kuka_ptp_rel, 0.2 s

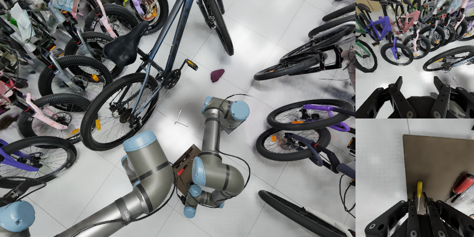R joints 38 -150 -94 -54 96 30, -217 119 115, 23 -42 -88, 97 14 18, 22. L joints -10 -70 -86 -107 64 78, 310 628 870, 47 0 -88, -1 -100 0, 88. Camera 31 91 1579, 15 -12 -98, -63 -78 0

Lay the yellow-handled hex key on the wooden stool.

R: PTP_REL {A1 0.03, A2 1.27, A3 -0.57, A4 -0.71, A5 0.02, A6 0.04}
R: GRIP(27.4)
